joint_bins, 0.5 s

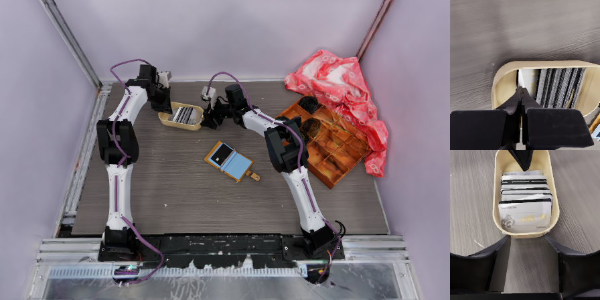R joints 26 144 109 2 -43 -23, 512 68 43, 24 89 -39, 96 -27 -1, 50. L joints -5 144 129 -47 16 0, 560 215 36, 43 -31 -85, -20 -95 24, 0. Camera -158 -29 966, 49 1 -87, -1 -100 -2

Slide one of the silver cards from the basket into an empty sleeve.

128 128 128 128 128 128 143 127 130 120 136 127 129 0
